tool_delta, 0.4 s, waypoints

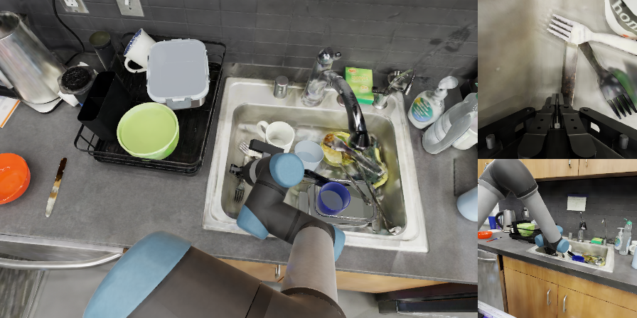R 9 854 374, -34 88 33, 91 40 -12, 1. Camera 753, 0 89 45, 100 0 0

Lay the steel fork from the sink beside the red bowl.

R463525482460499488499
